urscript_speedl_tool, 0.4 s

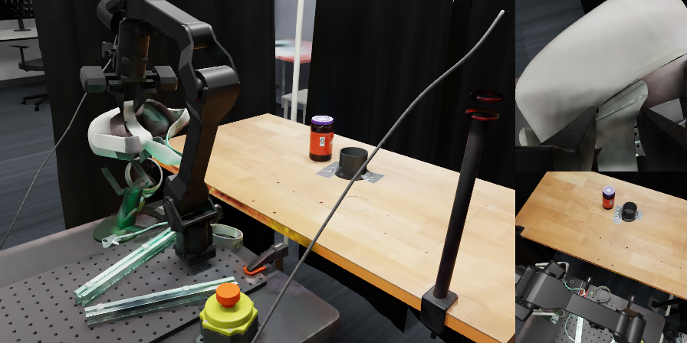R -279 273 967, -25 92 29, 87 9 48, 21. Camera 547, 0 40 92, 100 0 0

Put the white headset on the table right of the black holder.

speedl(in_tool([0.150, 0.180, 0.028, -0.27, 0.11, 0.67]), a=5)
rq_move(255)
